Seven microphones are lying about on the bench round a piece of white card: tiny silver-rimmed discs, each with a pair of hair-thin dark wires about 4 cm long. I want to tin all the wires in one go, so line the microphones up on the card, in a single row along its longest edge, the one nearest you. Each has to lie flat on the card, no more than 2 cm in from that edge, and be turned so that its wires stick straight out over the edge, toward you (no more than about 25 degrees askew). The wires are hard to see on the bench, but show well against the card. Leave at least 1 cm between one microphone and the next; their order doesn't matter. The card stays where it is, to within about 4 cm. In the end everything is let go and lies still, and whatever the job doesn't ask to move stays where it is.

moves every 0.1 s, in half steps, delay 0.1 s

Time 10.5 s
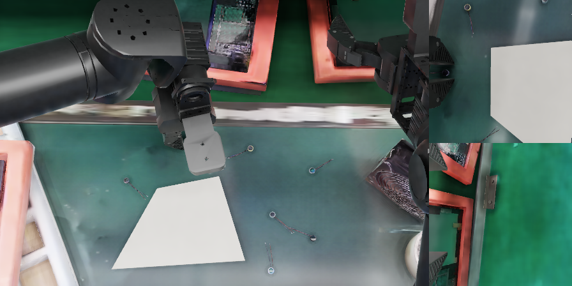C572 R557680357490556582599500512108e566673232 L488716319500600500402500480018e424620283

L498502498500500500489
L498502498500500500493
hold
hold
hold
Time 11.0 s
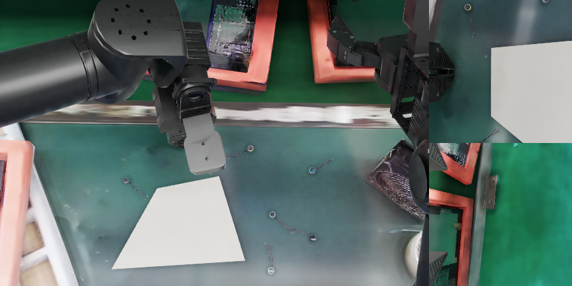C572 R557680357490556582599500512108e566673232 L488717319500600500402500480008e424619283

L498482498
L498462498
L502468504
L504484506
L502496502
L502496502
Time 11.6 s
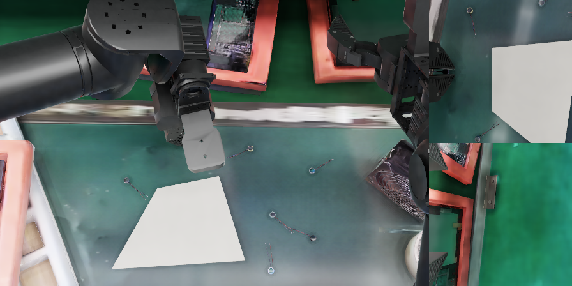C572 R557680357490556582599500512108e566673232 L488712318500600500402500480008e422618283

L502496502
L502496502
L502496502
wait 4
L497486492500486494500
L493474484499472490500
L483470465494444478500
L482472447490420469500
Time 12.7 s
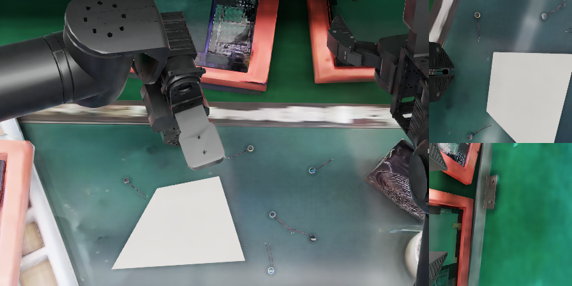C572 R557680357490556582599500512108e566673232 L486707316509600500410508457008e412618278

L475488434482408471500
L481496425478408472500
L477500425474406476500
L473500428469406482500
L477498435469412490500
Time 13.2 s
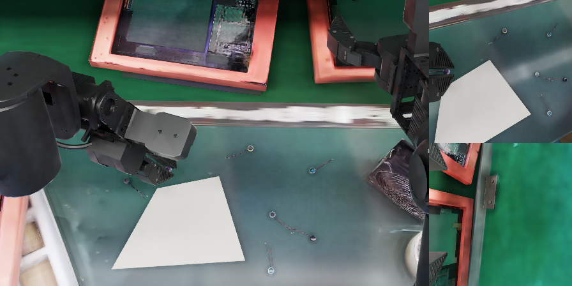C572 R557680357490556582599500512108e566673232 L479706302531595499473508404008e390625264

L478498443472418496500e491576453
L483496455478434500500e507584459
L487498463482446501500
L492496476488458501500
L489498485490464503500
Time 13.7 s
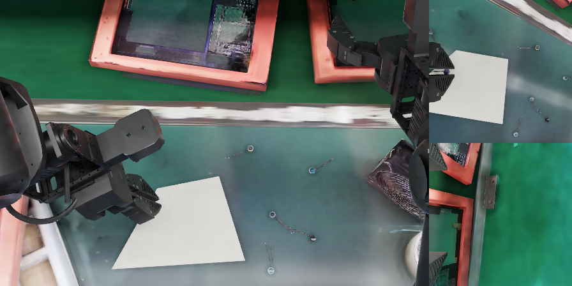C572 R557680357490556582599500512108e566673232 L475705288533594499538486409008e387640254

L485500487488464507500e492490499
L485504481484462507500e480474495
L476506476485444513500
L469510464483434519500
L468516446482426523500
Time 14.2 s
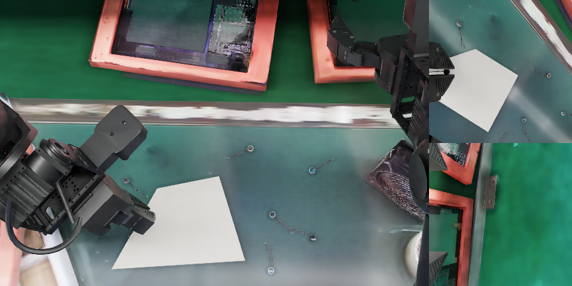C572 R557680357490556582599500512108e566673232 L472704284527596501571481432008e384638251

L470520442484422525500
L475528436484428523500
L479534437486432523500
L488532449491448519500
L495526460495466512500
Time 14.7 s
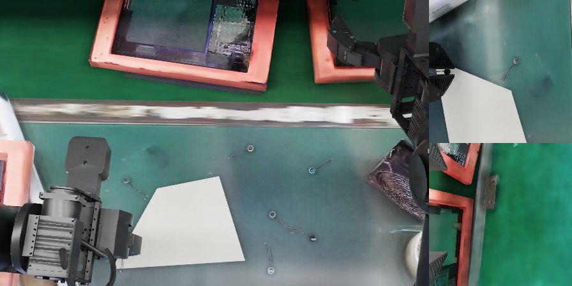C572 R557680357490556582599500512108e566673232 L464711272503600501600497498008e378639242

L498514478498484506500e502502502
L501506488e498492506
hold
hold
hold
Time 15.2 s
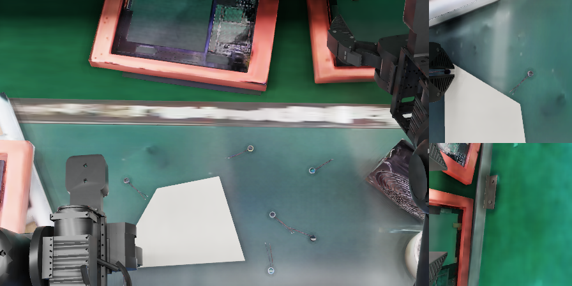C572 R557680357490556582599500512108e566673232 L463713269500600500600500505008e379641241

L500510496
L500518494
L499518492
L498514496
L500508498498500500509e499486514
L500506496498500500509e499482516
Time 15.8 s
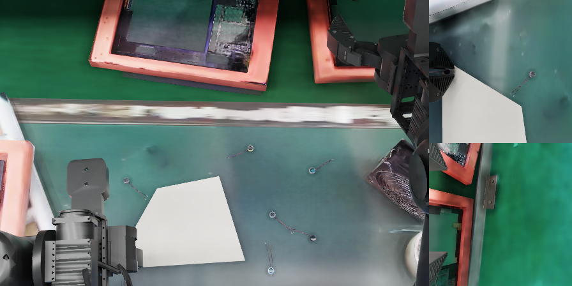C572 R557680357490556582599500512108e566673232 L464715269500600500600500505008e379641241

L496502500500500502507
hold
hold
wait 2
L500492500
L502482500
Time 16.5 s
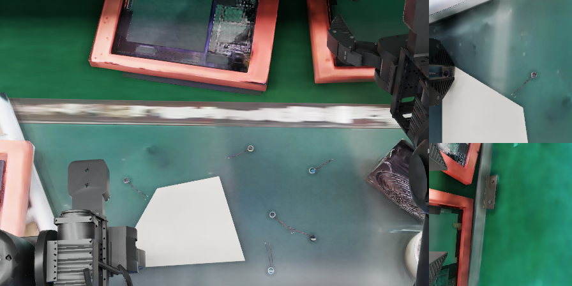C572 R557680357490556582599500512108e566673232 L463716268499600499600501505016e379639243

L501472518500488498500
L501466536502478498500
L498472578502450500500e514492531
L500480610502428500500e529502546
L495500625502422502505
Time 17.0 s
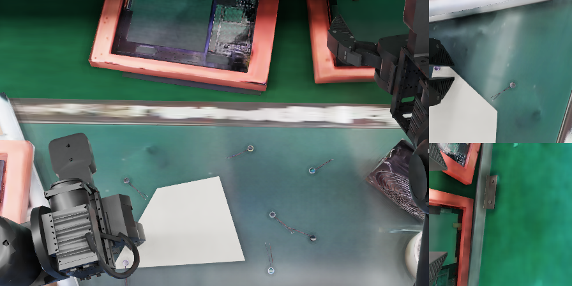C572 R557680357490556582599500512108e566673232 L463709282500600500592500539016e382639247

L497518621500422500505
L496526586500442500500
L498526554500464500500e530500532
L498516522498484500500e514490521
L495502510
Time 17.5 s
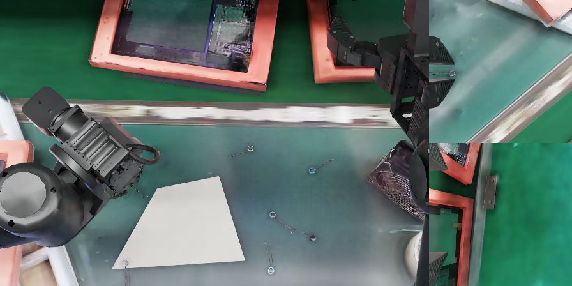C572 R557680357490556582599500512108e566673232 L463714301501600500566500575020e390642255

hold
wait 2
L498512500
L498522500
L498518498500500502495
L500510498500500502495e499478516
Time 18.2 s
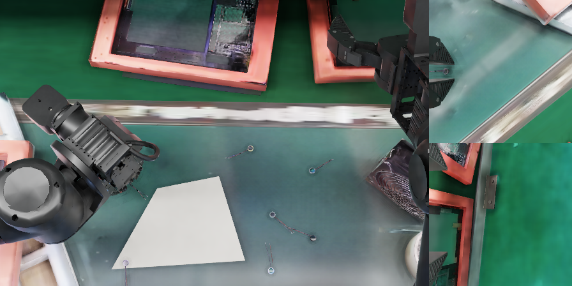C572 R557680357490556582599500512108e566673232 L462716302500600500566500575020e390642257

L502504500500500500487e499476516
L498498504502502502489
L498500500500500500493
hold
hold
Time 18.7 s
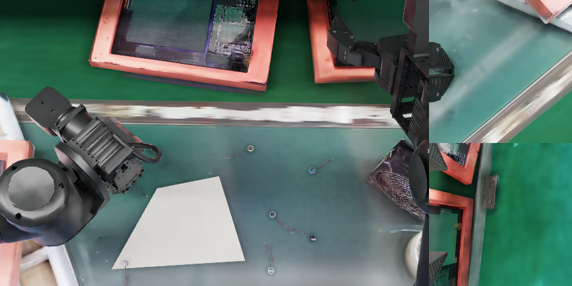C572 R557680357490556582599500512108e566673232 L462717302500600500566501575008e391639258

hold
L500480500
L500460498
L502470504
L502488504e499484508
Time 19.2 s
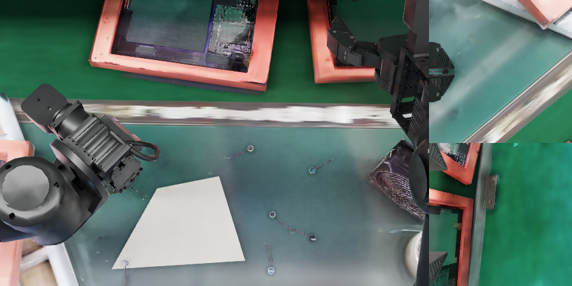C572 R557680357490556582599500512108e566673232 L462713301500600499566501575008e390638259

Le498488506
hold
hold
hold
L503488486500512500500
L506476470500522500500
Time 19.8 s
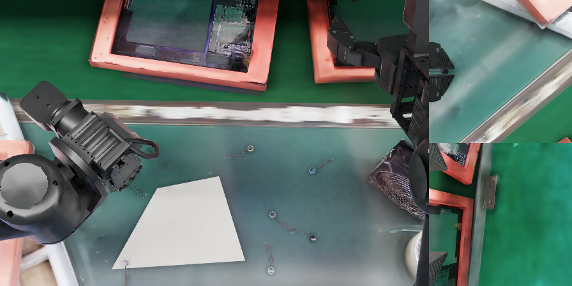C572 R557680357490556582599500512108e566673232 L463711301500600500567500574008e389636259

L517482431500550500500
L527494396500574500500e471466486
L529510380500580500500e477470490
L526518384500580500500
L518526412498558500500
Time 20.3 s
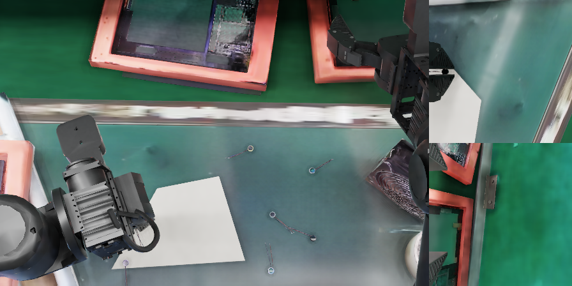C572 R557680357490556582599500512108e566673232 L469711276500600500598500520008e384631256

L510526447498534500500
L504522476500516500500
L501522490
L500516498498500500510e507490514
L500508498498500500510e507484516
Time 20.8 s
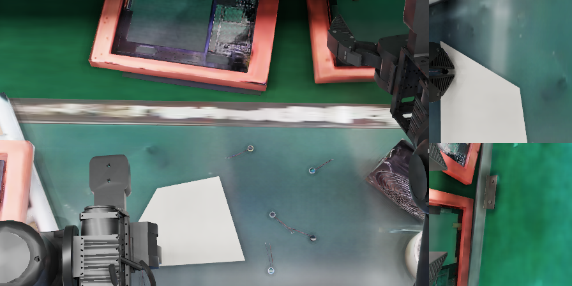C572 R557680357490556582599500512108e566673232 L471716269501600499600500505009e384631256

L498500504502500502507
hold
hold
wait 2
L500492498
L500482500
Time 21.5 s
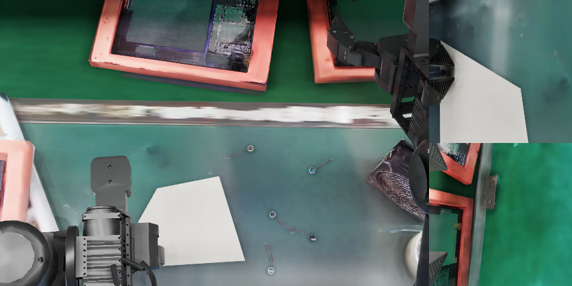C572 R557680357490556582599500512108e566673232 L470716270500600500600500505016e385630258

L518472499
L536466501
L582472494500498498500e573504565
L616478492500494498500e612516582
L630488489500496500500
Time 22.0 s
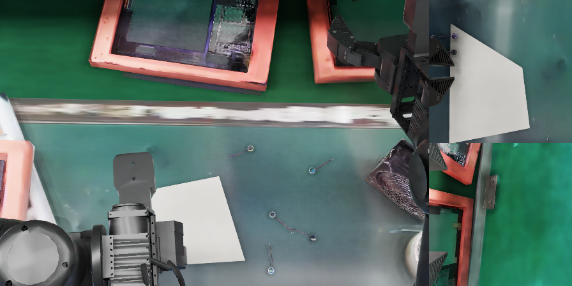C572 R557680357490556582599500512108e566673232 L482709269500600500600500507016e395630266

L634498490500496500500
L632514488500494500505
L628524489500494500505
L590528492e603504515
L556526498e567488511
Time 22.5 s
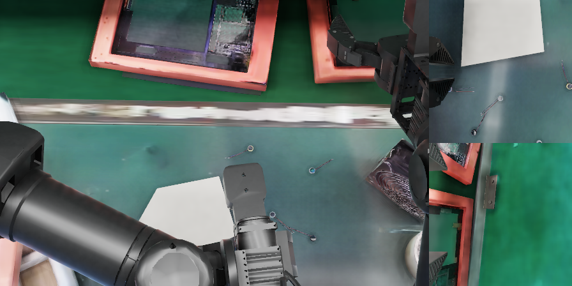C572 R557680357490556582599500512108e566673232 L515711265500600500599500511020e429638277

L519516507
L504506504
hold
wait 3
L500510500500498500500
L502520500
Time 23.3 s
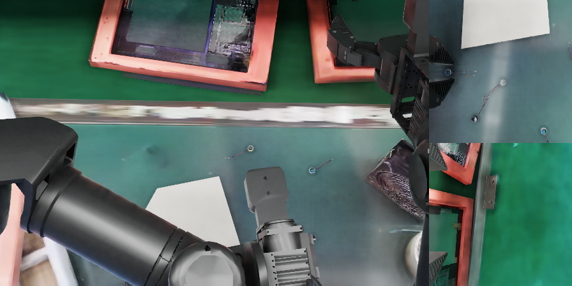C572 R557680357490556582599500512108e566673232 L520714266500600500599500512020e436637279

L500518500500498500495
L500510498500500500495e511476511
L500504498500500500487e511472511
L498498504502502502489
L498500500500500500493
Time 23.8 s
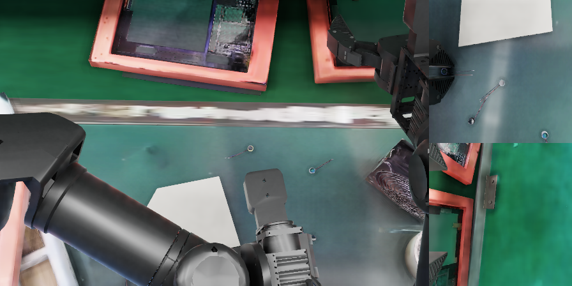C572 R557680357490556582599500512108e566673232 L520717266500600500599500513008e438634280

hold
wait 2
L500480498
L500460500
L504468502
L502488504e504484506
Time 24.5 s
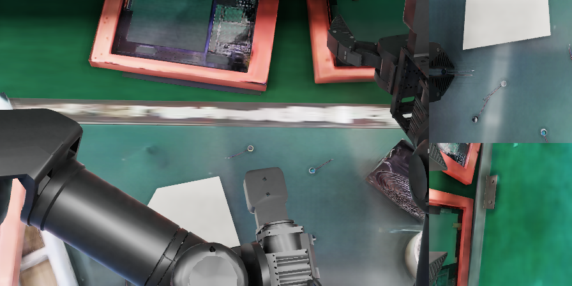C572 R557680357490556582599500512108e566673232 L520712265500600500599500513008e438633280

Le504488504
hold
hold
hold
L496486500500514496500
L490474501499528490500
